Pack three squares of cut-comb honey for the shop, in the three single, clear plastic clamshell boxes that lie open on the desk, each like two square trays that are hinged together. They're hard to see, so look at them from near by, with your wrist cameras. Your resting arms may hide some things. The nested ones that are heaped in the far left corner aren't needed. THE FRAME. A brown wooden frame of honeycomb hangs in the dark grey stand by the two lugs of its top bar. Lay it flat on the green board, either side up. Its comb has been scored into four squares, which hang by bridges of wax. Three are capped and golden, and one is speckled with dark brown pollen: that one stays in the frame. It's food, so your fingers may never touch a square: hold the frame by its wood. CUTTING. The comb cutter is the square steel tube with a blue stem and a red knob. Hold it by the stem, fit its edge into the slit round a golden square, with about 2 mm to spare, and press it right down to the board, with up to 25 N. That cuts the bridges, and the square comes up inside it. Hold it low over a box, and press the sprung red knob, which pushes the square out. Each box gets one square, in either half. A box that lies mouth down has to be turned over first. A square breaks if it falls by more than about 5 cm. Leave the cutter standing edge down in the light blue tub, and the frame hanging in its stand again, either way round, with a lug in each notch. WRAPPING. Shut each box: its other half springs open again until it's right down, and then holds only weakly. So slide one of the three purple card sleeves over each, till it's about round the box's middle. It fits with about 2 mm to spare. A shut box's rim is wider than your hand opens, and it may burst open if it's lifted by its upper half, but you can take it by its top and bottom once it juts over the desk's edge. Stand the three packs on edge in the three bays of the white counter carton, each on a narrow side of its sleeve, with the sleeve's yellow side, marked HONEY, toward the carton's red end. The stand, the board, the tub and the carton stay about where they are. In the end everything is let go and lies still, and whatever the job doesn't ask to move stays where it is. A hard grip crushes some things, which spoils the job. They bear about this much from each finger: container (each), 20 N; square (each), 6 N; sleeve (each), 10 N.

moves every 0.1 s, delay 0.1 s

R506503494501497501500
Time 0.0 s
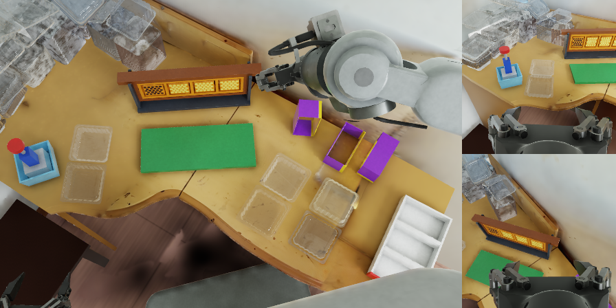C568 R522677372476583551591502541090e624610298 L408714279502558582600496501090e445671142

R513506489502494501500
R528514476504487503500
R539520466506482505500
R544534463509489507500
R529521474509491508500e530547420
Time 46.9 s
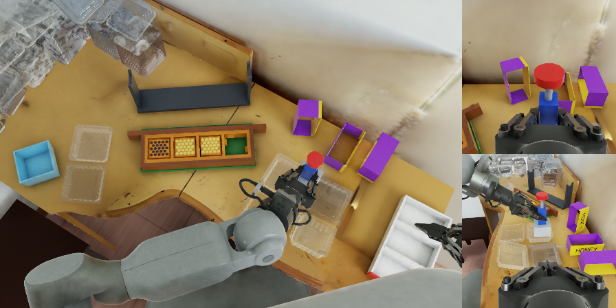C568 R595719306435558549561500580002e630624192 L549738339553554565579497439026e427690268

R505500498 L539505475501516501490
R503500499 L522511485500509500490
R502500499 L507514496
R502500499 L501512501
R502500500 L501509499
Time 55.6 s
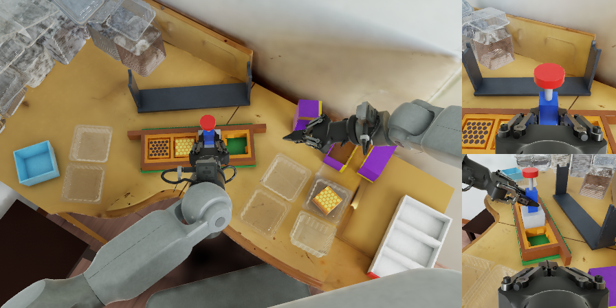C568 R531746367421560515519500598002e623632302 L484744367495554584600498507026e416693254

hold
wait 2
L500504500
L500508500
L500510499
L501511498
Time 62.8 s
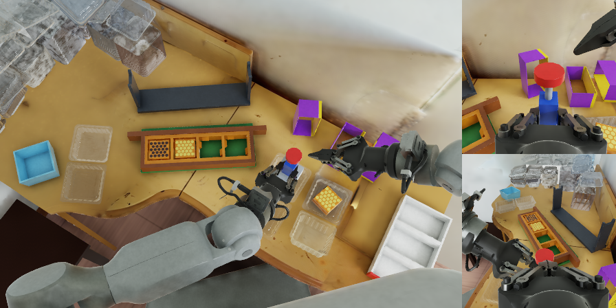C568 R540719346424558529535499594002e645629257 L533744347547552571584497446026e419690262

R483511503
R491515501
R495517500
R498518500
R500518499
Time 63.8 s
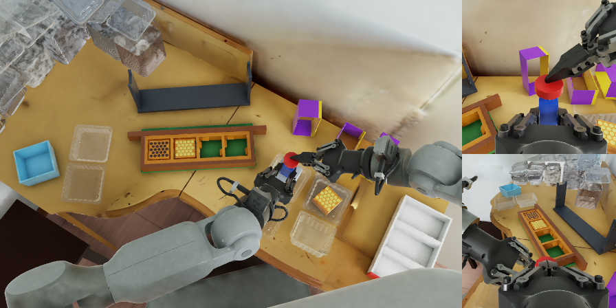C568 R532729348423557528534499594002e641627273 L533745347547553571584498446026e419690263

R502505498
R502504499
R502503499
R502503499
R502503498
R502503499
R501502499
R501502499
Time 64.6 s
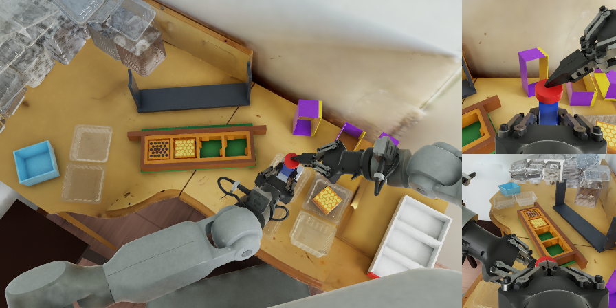C568 R533730348423558528534499594002e640627274 L533745347547553571584497446026e419690263

hold
hold
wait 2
R500495500
R500489500
R499475501 L499497500
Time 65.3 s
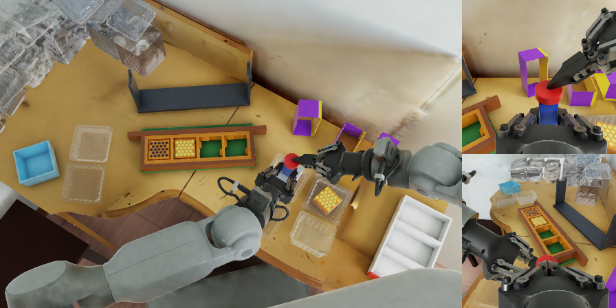C568 R533730347424559528534500594002e641628272 L533745347547552571584497446026e419690263

R498464502 L500495499
R515459498 L497489500
R531458492503501501500 L494486499
R528479504503502501500 L472485507499498501490
R513497515503501502500 L453488512499496501490
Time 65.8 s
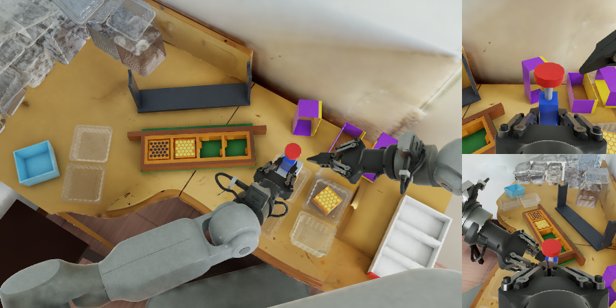C568 R541718343424560527533501594002e644629258 L531738348547552572585497447026e416688263

R496524525501498500500 L442491516499494501490
R482540533500496500500 L444492514499493500490
R476548533500493499500 L445495514499490500490
R475549531500491498500 L444498514499487500490
R478543525499491498500 L443503514499483500490e490506478
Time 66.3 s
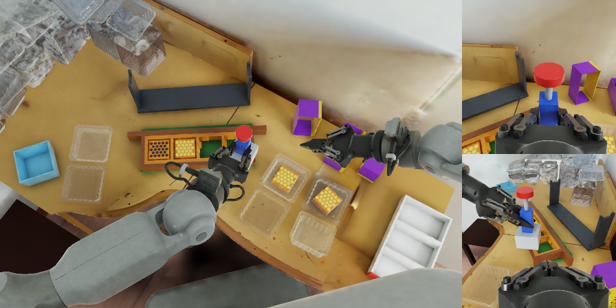C568 R538732357422558525530500595002e637627280 L502732357535552578592498460026e402682256

R480535521499492498500 L443508512498481500490e496511477
R485522515500494499500 L445513511498479500490
R489511510501496500500 L443515513499477500490
R493503506 L453519510498481500490
R495498503 L464521507498485500490
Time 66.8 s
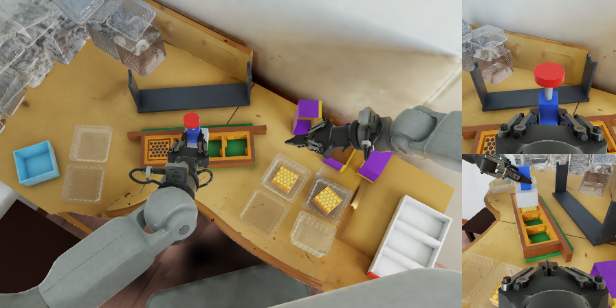C568 R532747365422561516521500598002e624630300 L471735365502551586600497500026e401687247

R496495503 L481520502498492500490e511513492
R496495503 L494521497498497501490e509511492
R496495503 L500518495
R496494503 L501513496
R497496502 L501510496
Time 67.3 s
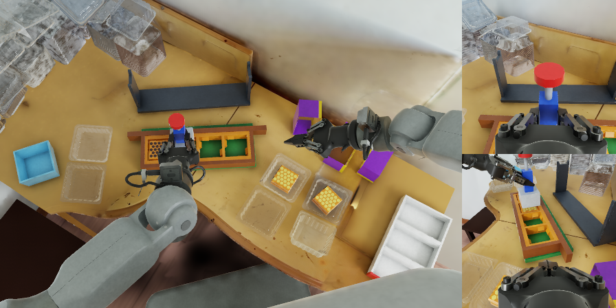C568 R531747365422560516520500598002e623631301 L466739367494551586600497508026e405690246

R498497501 L501509496
R499498501 L502508495
L502508495
L502508495
L502507495
L501505497
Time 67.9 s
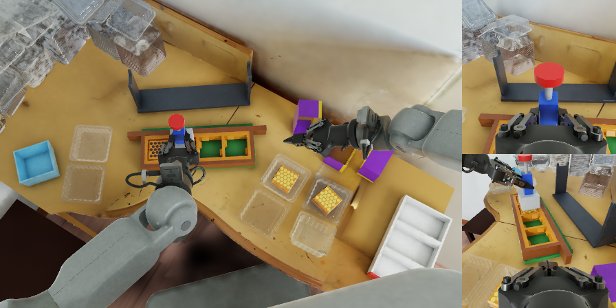C568 R531746365422560516520500598002e623631301 L466740366494552586600498508026e405690246

L500503498
L500502498
L500502499
hold
hold
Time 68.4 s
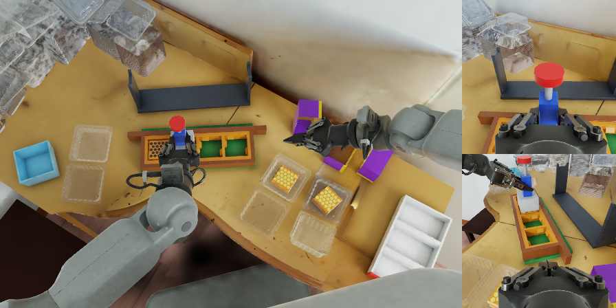C568 R531746366422560516520500598002e623631301 L466741366494552585600498508026e405690245

L502501499499501499490
L503503499499502499490
L501503500
L499505501
L499506501
L500500500
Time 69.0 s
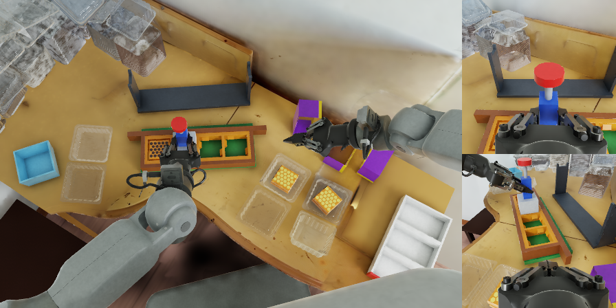C568 R531746366422560516520500598002e623631301 L467743366497553585600497506026e405690245

L500500500
hold
hold
L501495501
L501491500
L501492500
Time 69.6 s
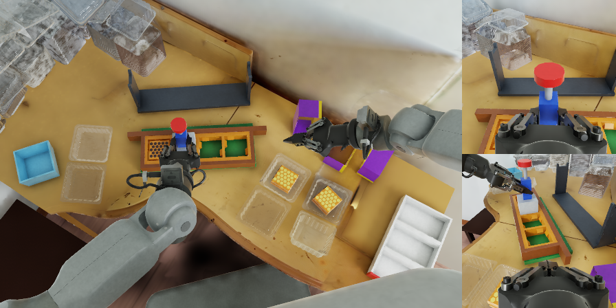C568 R531746366422560516520500598002e623631301 L467743365496553584600497506026e405690245

L501494501
L499496502
L498497503
L498497503
L498497502
L499498501
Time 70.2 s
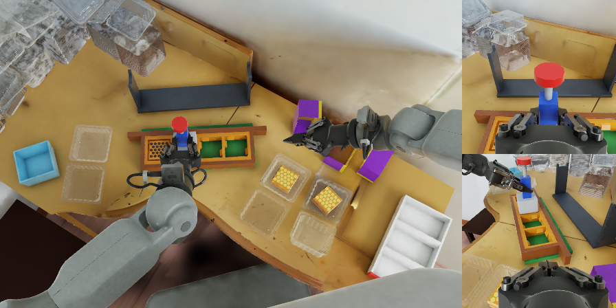C568 R531746366422560516520500598002e623631301 L468742365497553585600497506026e404690245

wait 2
L498500501502500500490
L497502501502499501490
L498506499
L501509498
L503509497
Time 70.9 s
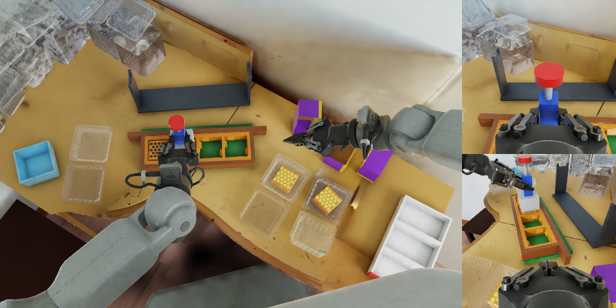C568 R531746366422560516520500598002e623631301 L466741366495551586600498507026e404690245

L503509497
L502506498
L502505498
L502505497
L502505497
L502505497
L502504497
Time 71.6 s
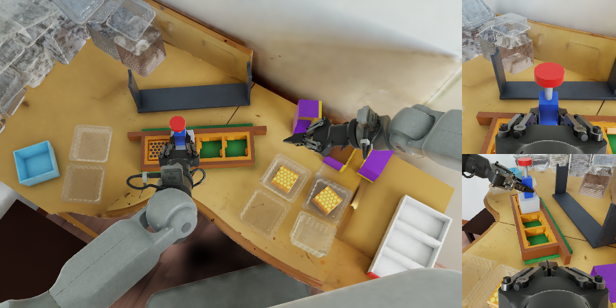C568 R531746366422560516520500598002e623631301 L466743366495551586600498507026e405690245

L501504498
L500500500
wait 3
L500496498
L500492497
L500493498
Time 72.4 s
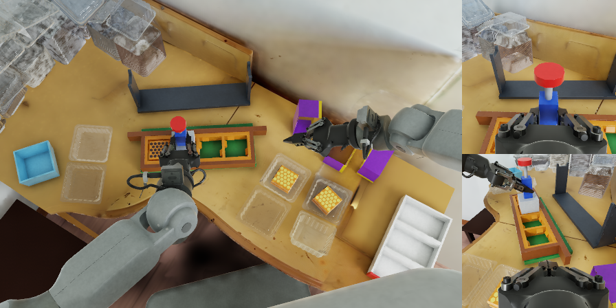C568 R531746366422560516520500598002e623631301 L467743365495553585600498507026e405690245

L499493502
L499495503
L499495503
L498495502
L498495502
L499495502
L499497502
L499497502
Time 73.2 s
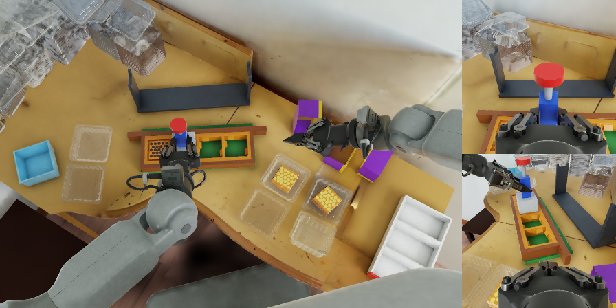C568 R531746366422560516520500598002e623631301 L467742365495552585600498507026e404690245

L499498501
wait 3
L501501501
L501503502
L501505501
L501506500
L501507499
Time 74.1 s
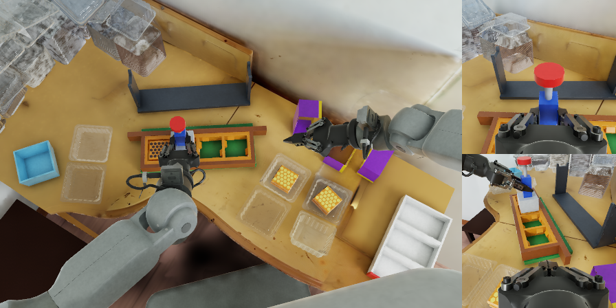C568 R531746366422560516520500598002e623631301 L466742366495551586600498507026e405690245

L502508499
L502506498
L502505497
L502505497
L502505497
L502505497
L502504497
L501504498
L500500500
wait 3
L500496499
L501491498
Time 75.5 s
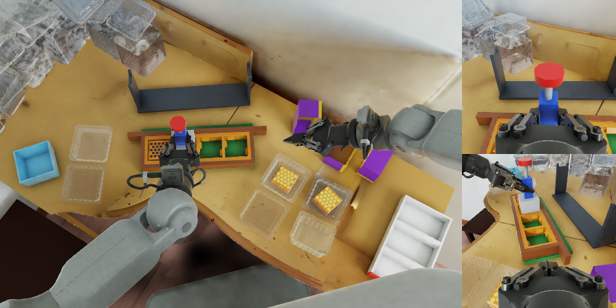C568 R531746366422560516520500598002e623631301 L467742366495551586600498507026e405690245

L500492499
L499493502
L498495503
L498495503
L498495503
L499495502
L499496502
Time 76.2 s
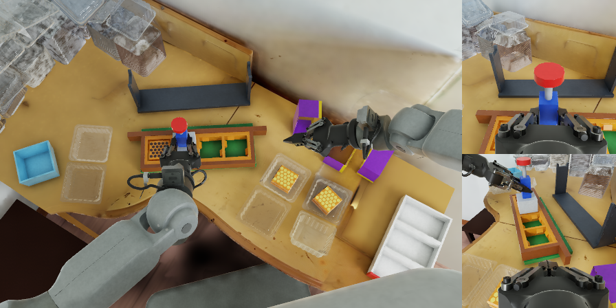C568 R531746366422560516520500598002e623631301 L467742365496552585600498507026e405690245

L499497502
L499498501
hold
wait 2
L501502501499501500490
L501504500
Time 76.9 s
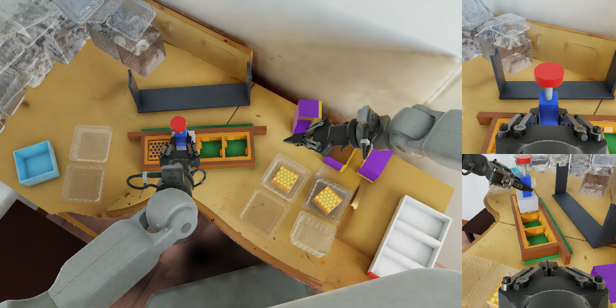C568 R531746366422560516520500598002e623631301 L467741365496552585600498507026e404690245

L499506500
L500508499
L500508498
L501509498
L502508498
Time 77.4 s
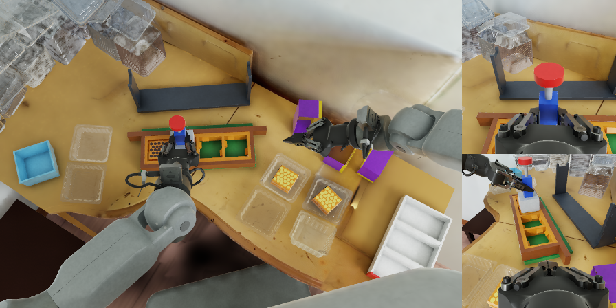C568 R531746366422560516520500598002e623631301 L466742366496552585600498506026e404690246

L502506497
L502505497
L502505497
L502505497
L502505497
L502505497
L501504497
L500500500
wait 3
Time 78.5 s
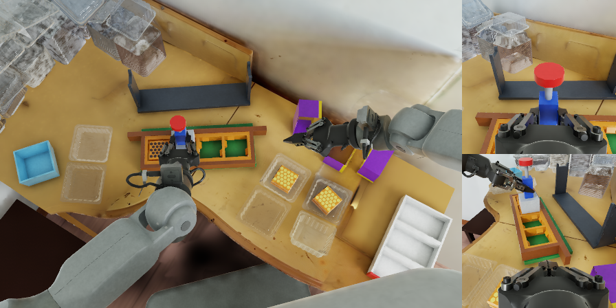C568 R531746366422560516520500598002e623631301 L466742367496552585600498506026e405690246

L500496498
L501491497
L500492498
L499493502
L498495503
L498495503
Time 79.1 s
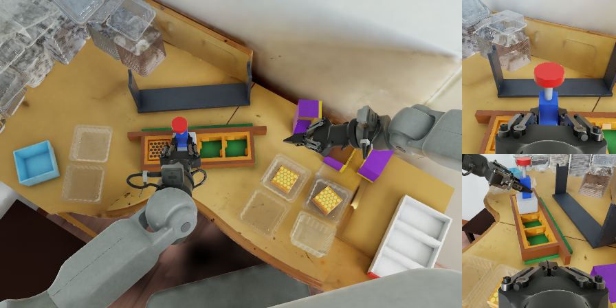C568 R531746366422560516520500598002e623631301 L468742365496553585600498506026e404690245

L498495503
L497495503
L498496502
L499497502
L499498501
L499498501
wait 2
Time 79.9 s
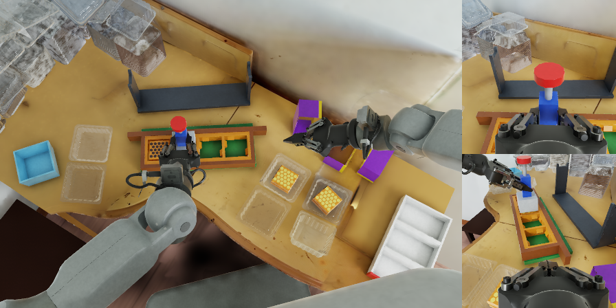C568 R531746366422560516520500598002e623631301 L467741365496553585600498506026e404690245

hold
L500502500
L500504500501500500490
L500507500
L501510498
L501511498
L502510498
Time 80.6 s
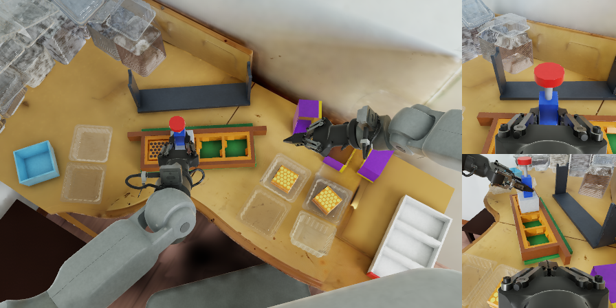C568 R531746366422560516520500598002e623631301 L466742366495551586600498507026e404690245

L502507498
L502507497
L502507497
L502507496
L502506496
L502506496
L501506497
L500500500500500500490
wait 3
L500500499
L501499498
L502499497
L502499496499500500490
L502500496498500500490
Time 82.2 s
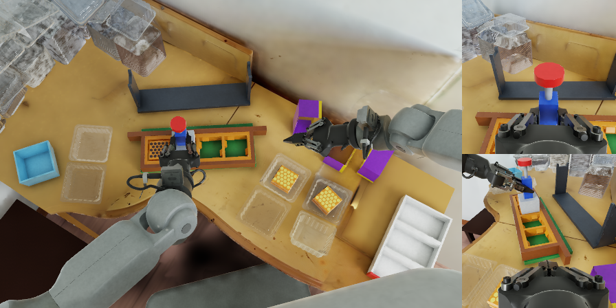C568 R531746366422560516520500598002e623631301 L467742366495551586600498507026e405690245

L502500497
L500497500
L500497500
L500497500
L500497501
L500497501
L500498501
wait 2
L500502500
L500506500
L500509500
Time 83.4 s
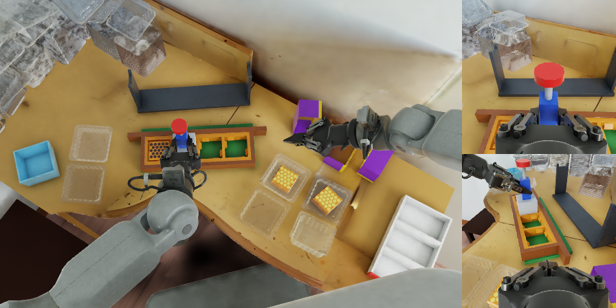C568 R531746366422560516520500598002e623631301 L467743365495552585600498507026e405691245

L500511499
L500511499
L501513498
L501515497
L501516496
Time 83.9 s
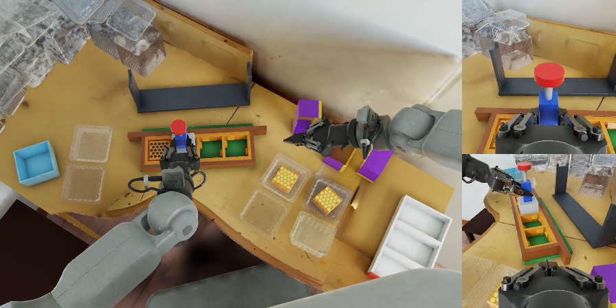C568 R531746366422560516520500598002e623631301 L467745366495551586600498507026e405691245

L501517496
L501516495
L499512496
L499511497
L499512498
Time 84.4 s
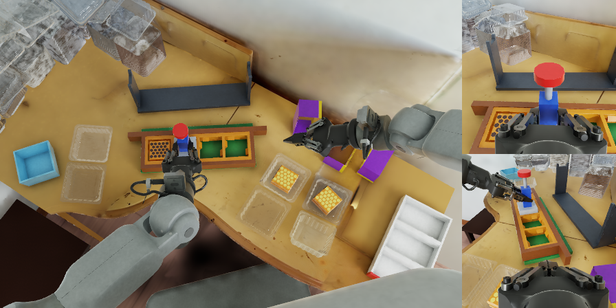C568 R531746366422560516520500598002e623631301 L467749365496551586600497507026e406692244

L498513497
L499513496
L499513495
L499513495
L499513494
L499513494
L499513494
L499513494
L499513494
L499511495
L499509495
L500504496
L501499497499500500490
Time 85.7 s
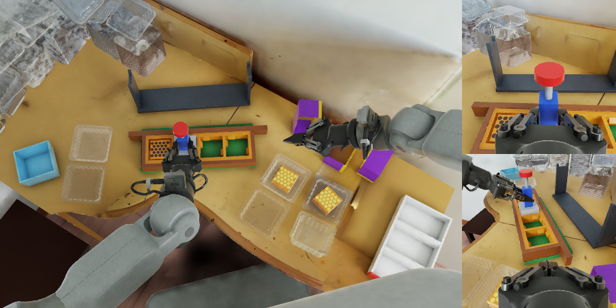C568 R531746366422560516520500598002e623631301 L467749366496550586600497507026e407692244

R492498499 L501494498
R485495499 L500489500
R465488497 L501484501
R451483497 L500480504
R439478494500500501500 L499473505
